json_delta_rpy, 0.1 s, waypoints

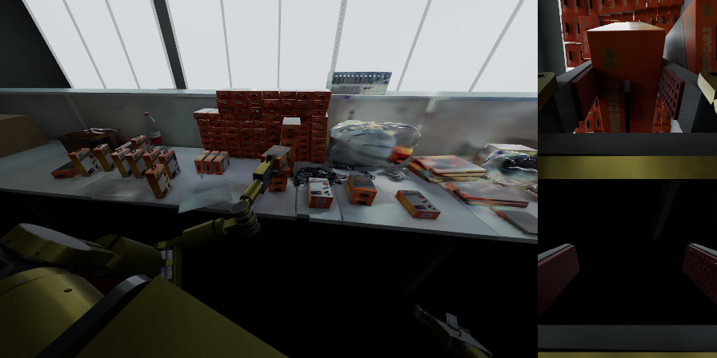R 560 -431 -223, 74 -2 -67, -2 -100 0, 83. L 718 312 213, 100 10 0, 0 -1 -100, 45. Base. Head 25 33. Camera 50 25 587, 76 36 -55, 42 -91 -1

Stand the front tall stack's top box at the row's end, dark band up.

{"right": {"position": {"x": 0.0, "y": -0.3, "z": 0.1}}, "left": {"position": {"x": -4.6, "y": 28.7, "z": 16.0}, "rotation": {"roll": 0.1, "pitch": -0.2, "yaw": -8.8}, "grip": 0.48}, "base": {"forward": -0.1, "left": 0.2, "turn_left": 0.2}, "head": {"pan": -0.3, "tilt": 0.0}}
